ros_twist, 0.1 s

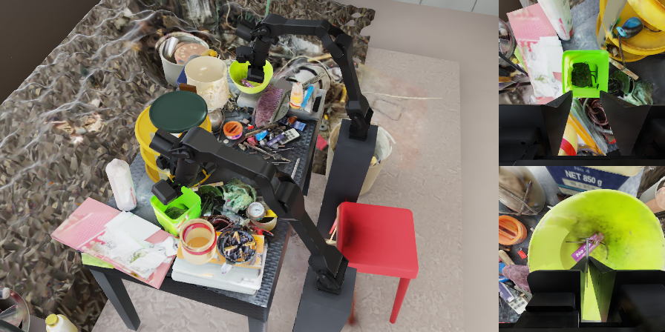R 436 -371 129, 25 -3 -97, 21 -97 9, 2. L 463 246 191, 28 -4 -96, -43 -90 -9, 43. Camera 79 850 1157, 18 -60 -78, -96 -29 0

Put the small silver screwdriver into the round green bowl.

right_twist: {linear: {x: -0.002, y: -0.004, z: -0.011}, angular: {x: 0.01, y: 0.01, z: -0.04}}
right_gripper: {position: 0.000}
left_twist: {linear: {x: 0.000, y: 0.000, z: 0.000}, angular: {x: 0.00, y: 0.00, z: 0.00}}
left_gripper: {position: 0.043}
